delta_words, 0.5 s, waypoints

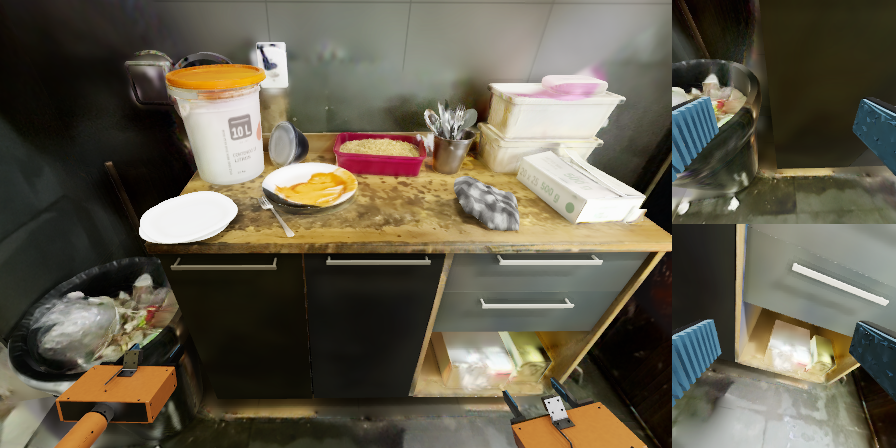R 395 643 323, 0 38 92, 95 -29 12, 88. L -386 630 403, 1 36 93, 100 0 -2, 88. Base. Camera 456, 0 58 81, 100 0 0

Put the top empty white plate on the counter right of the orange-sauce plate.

R right 0 L right 1 up 24 away 3 tipnear 1 cw 4 tipleft 10 close 14 B500499500
